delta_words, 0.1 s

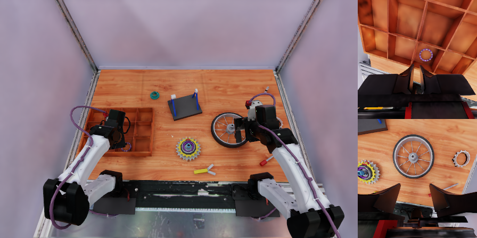R 279 786 392, -11 78 62, 99 0 17, 87. L -300 858 373, -24 89 39, 95 15 26, 19. Camera 936, -2 86 51, 100 2 0

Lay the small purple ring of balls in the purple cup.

R right 0 tipaway 0 open 1 L right 1 away 10 tipaway 3 cw 1 tipright 1 close 1
